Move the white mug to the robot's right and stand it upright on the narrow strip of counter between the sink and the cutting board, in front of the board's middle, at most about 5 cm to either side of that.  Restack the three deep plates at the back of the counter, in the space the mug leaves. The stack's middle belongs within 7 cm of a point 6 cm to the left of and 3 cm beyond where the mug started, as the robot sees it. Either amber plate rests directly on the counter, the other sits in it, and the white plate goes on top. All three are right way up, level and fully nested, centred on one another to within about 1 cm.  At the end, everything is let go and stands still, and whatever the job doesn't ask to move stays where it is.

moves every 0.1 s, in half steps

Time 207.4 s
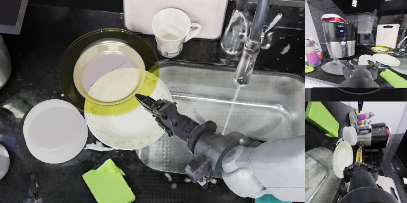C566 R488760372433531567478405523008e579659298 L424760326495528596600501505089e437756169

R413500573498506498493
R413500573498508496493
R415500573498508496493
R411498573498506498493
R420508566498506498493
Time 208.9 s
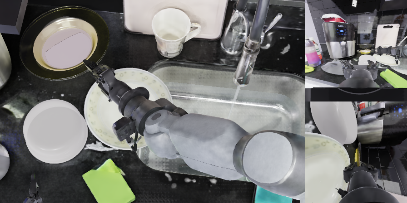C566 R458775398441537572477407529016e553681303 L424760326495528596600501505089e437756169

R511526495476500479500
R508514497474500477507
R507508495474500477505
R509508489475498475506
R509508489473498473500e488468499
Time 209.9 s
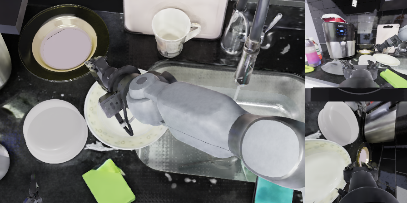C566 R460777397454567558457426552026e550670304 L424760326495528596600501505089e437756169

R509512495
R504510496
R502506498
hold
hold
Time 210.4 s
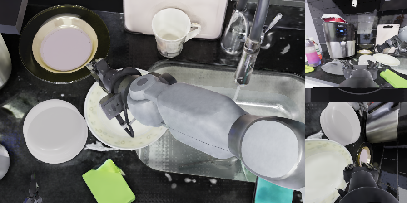C566 R461778396455568557456427552026e551669304 L424760326495528596600501505089e437756169

hold
R514482485
R527462471
R541450458502498502500
R552452451502498504500
R574476430509496511500
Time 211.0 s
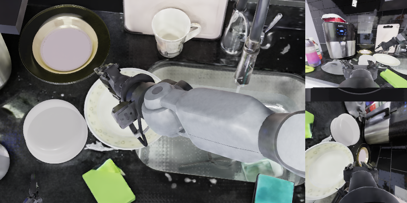C566 R468768388451564559458423548026e563661302 L424760326495528596600501505089e437756169

R592492418516494518500
R610518401512494517500
R609514405514494518500
R607510409514494520500e619530457
R609514407514494520500e614538452
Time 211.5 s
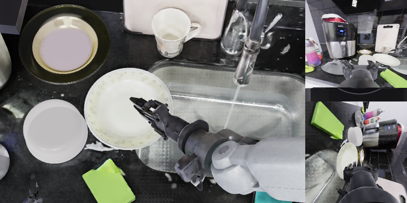C566 R490765367436543564469410529026e590663294 L424760326495528596600501505089e437756169

R611518408514496520495
R607518407514494518495
R582540429509496513495
R561562454503500508500
R529568475
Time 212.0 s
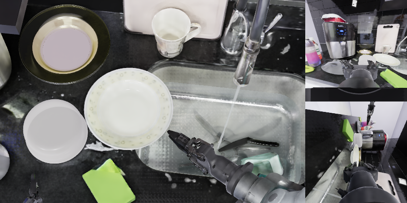C566 R509772350429526565480404517021e605673287 L424760326495528596600501505089e437756169

R511566487
R499536494
R498514496
hold
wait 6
R485506510
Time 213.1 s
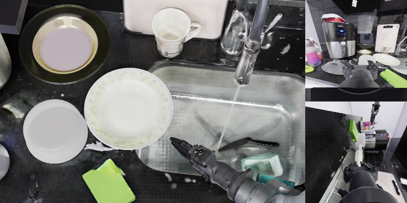C566 R510778350429527565480404519021e602678288 L424760326495528596600501505089e437756169

R471510523
R460510530
R458512532
R465510526
R474508519
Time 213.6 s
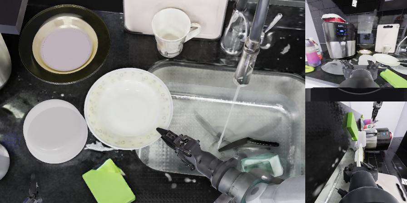C566 R501781357429527565480404519021e596681292 L424760326495528596600501505089e437756169

R487506509500500500479
R496502502500500500479
R500502500500500500488
R502504500
R502504498
R502504498
R502476498502500500496
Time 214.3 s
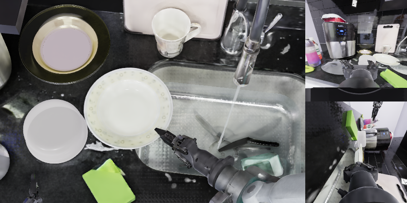C566 R500780358429527565481404518004e595681293 L424760326495528596600501505089e437756169

R500448498504500502496
R491424513
R477410530505500507497
R470414539507500507497
R470432535506500505497
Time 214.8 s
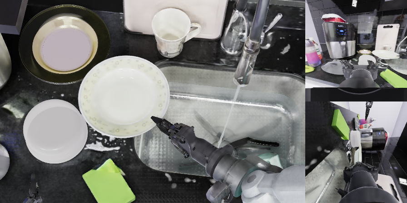C566 R498767361429526566481403518004e598673292 L424760326495528596600501505089e437756169

R480456520
R485470508
R492482503
R493484505
R493484505
R496486504
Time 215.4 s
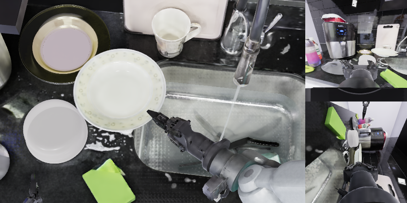C566 R496764363429524566482403516004e597672292 L424760326495528596600501505089e437756169

R498490504
R498496502
hold
hold
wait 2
R480500520
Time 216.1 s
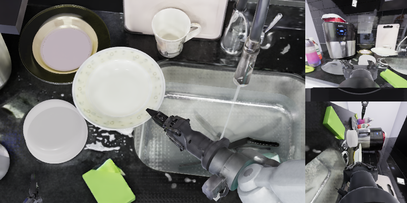C566 R495763364429524566483403516004e596672292 L424760326495528596600501505089e437756169

R459500540500504500497
R435498559500506500497
R420500566500506500497
R414498571502506500497
R412500571500508500497
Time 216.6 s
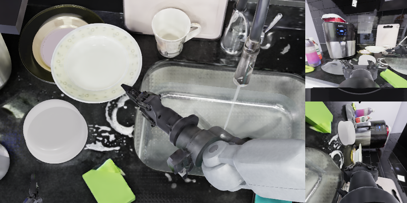C566 R479762380433524571484403518004e582676298 L424760326495528596600501505089e437756169

R414502571500508500497
R414500571502506500497
R418504567502506500497
R421508564500506500497
R441530544
